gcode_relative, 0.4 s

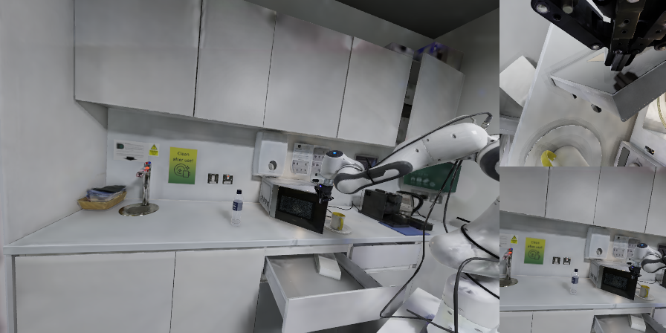R 545 52 217, 36 -42 -83, 92 3 39, 0. Camera -28 909 466, 86 -50 -10, -49 -86 11

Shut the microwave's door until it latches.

G91 G1 X25.0 Y-39.5 Z0.2 A3.3 B-3.4 C-1.1 S0.0
